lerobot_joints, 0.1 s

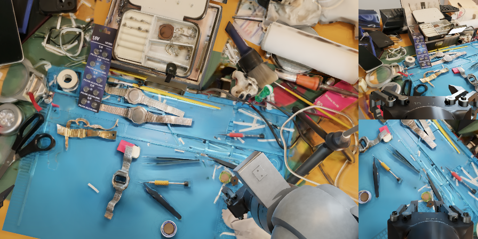R joints 49 57 -111 108 101 -29 6, 427 -81 43, 15 25 -96, 87 -50 0, 32. L joints 108 -79 -73 -135 -14 34 45, 306 324 124, 79 -24 -57, -29 -96 0, 103. Camera 355 0 770, 21 7 -98, 34 -94 0
{"right_j1.pos": 49.2, "right_j2.pos": 57.3, "right_j3.pos": -110.9, "right_j4.pos": 108.3, "right_j5.pos": 101.2, "right_j6.pos": -28.7, "right_j7.pos": 6.3, "right_grip.pos": 31, "left_j1.pos": 108.1, "left_j2.pos": -79.3, "left_j3.pos": -72.7, "left_j4.pos": -135.3, "left_j5.pos": -13.7, "left_j6.pos": 34.2, "left_j7.pos": 45.0, "left_grip.pos": 100}

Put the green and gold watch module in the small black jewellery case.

{"right_j1.pos": 48.9, "right_j2.pos": 57.8, "right_j3.pos": -110.9, "right_j4.pos": 107.8, "right_j5.pos": 101.1, "right_j6.pos": -28.6, "right_j7.pos": 6.4, "right_grip.pos": 31, "left_j1.pos": 108.1, "left_j2.pos": -79.3, "left_j3.pos": -72.7, "left_j4.pos": -135.3, "left_j5.pos": -13.7, "left_j6.pos": 34.2, "left_j7.pos": 45.0, "left_grip.pos": 100}
